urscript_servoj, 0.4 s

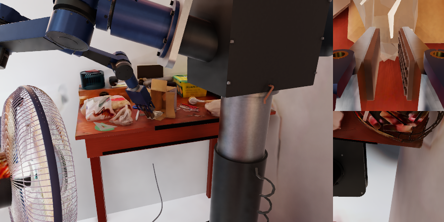R joints -158 -138 -112 84 -112 133, 333 -426 259, 2 1 -100, 0 -100 -1, 75. L joints 23 42 -115 -47 36 -43, 422 126 22, 31 -45 -84, -83 -56 0, 13. Camera -552 466 405, 86 -38 -33, -40 -92 0
servoj([-2.7635, -2.4150, -1.9528, 1.4592, -1.9611, 2.3205]) # right
rq_move(1) # right
servoj([0.3957, 0.7303, -2.0099, -0.8185, 0.6354, -0.7459]) # left
rq_move(210) # left

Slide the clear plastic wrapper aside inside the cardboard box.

servoj([0.3880, 0.7434, -2.0032, -0.8162, 0.6462, -0.7596]) # left
rq_move(213) # left
